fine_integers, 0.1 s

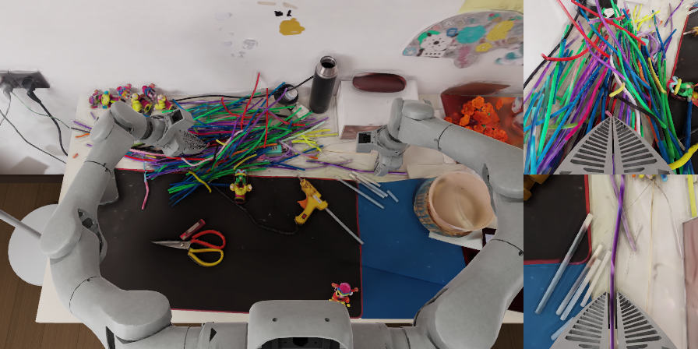R 530 -291 5, 0 0 -100, 100 -10 0, 10. L 602 235 30, 21 -49 -84, -92 -39 0, 0. Camera -15 40 1256, 39 1 -92, 0 -100 -1
52982,-29133,489,23262,21078,-29,998,60221,23544,2962,22946,-15242,6695,0

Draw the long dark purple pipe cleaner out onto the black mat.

52900,-29248,402,23276,21060,-37,26,60224,23541,2960,22935,-15245,6702,0
